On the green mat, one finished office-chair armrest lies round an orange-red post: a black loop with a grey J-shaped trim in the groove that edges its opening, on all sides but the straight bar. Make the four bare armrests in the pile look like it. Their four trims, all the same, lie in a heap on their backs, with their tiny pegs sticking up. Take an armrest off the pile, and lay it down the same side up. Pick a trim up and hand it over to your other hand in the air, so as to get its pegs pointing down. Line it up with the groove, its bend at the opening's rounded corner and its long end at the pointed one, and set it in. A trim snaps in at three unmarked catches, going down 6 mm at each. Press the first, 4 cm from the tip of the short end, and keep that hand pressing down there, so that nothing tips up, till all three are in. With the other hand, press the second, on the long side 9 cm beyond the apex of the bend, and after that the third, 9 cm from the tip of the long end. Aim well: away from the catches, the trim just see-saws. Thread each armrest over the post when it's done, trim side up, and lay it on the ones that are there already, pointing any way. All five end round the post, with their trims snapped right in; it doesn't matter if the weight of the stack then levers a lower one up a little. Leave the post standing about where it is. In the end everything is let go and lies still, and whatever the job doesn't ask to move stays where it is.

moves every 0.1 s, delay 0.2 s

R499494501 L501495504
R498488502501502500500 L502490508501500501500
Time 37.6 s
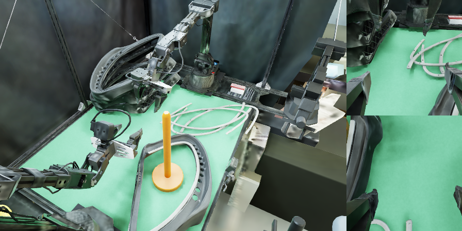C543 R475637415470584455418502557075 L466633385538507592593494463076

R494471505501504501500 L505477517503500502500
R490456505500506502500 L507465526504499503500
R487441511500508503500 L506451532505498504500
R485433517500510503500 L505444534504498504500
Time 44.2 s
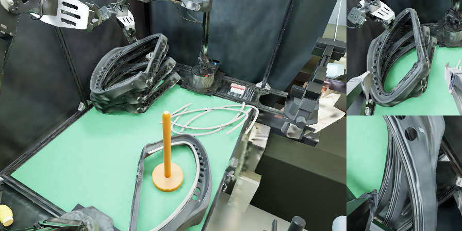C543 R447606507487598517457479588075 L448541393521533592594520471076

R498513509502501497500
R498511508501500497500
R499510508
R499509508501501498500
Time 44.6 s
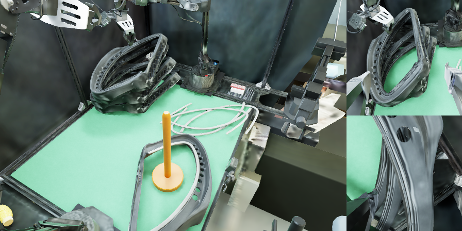C543 R447610509489598519457478588075 L448541393521533592594520471076

R499508506
R499509504
R500506505
R500504504
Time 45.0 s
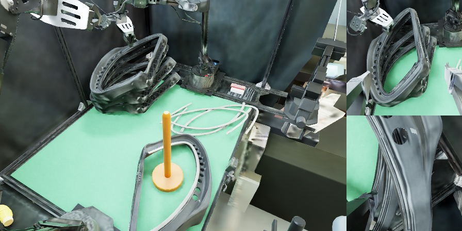C543 R446613511490598519457478588075 L448541393521533592594520471076

R500502503
R500501502
R500501502
R501501503
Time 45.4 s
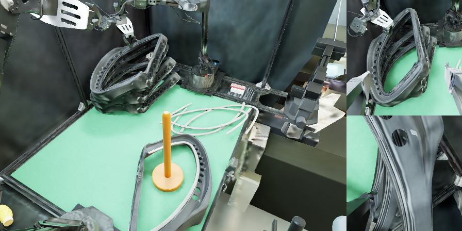C543 R446614511491598520457478588075 L448541393521533592594520471076

R501501502
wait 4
R500502501
R499504501
R499509502
R498514502
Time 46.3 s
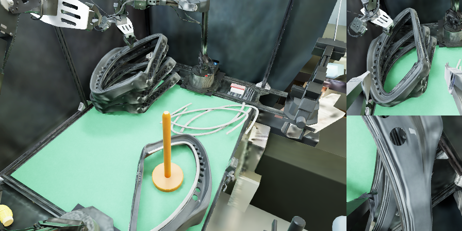C543 R446615512491598520457478588075 L448541393521533592594520471076

R498519504
R497521505
R497521505
R497520504
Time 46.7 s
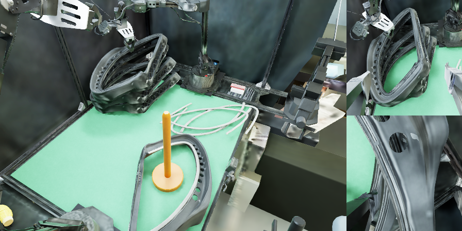C543 R446621513491598520457478588075 L448541393521533592594520471076

R498517503
R498513503
R498510502
R499507502
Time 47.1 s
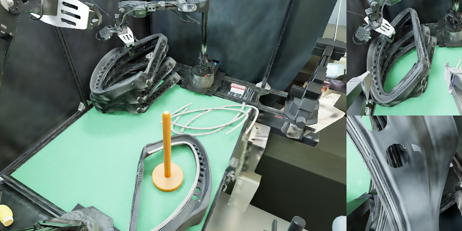C543 R445627515491598520457478588075 L448541393521533592594520471076

R500505501
R499502500
R499500500 L500501501
L501502501
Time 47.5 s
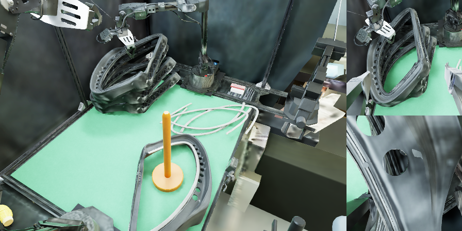C543 R445629515491598520457478588075 L448541393521533592594520471076

R499500500500501501460 L503509506497503502500
R499500500500501501460 L505515511495506503500
R500500500500500500460 L507525518492509505500
R500499500500500500460 L507529522490512506500
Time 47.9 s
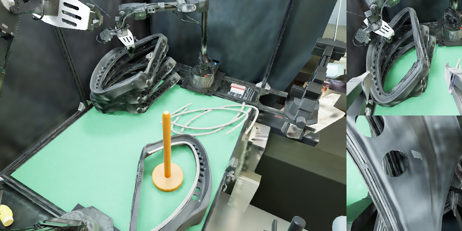C543 R445629515491598520457478588053 L449544394524536590592522467076

R500499500500500500460 L507518515493509503500
R499498500500500501460 L506518515493509503500
R500497500 L508522517492512504500
R500498500 L506519515493510504500
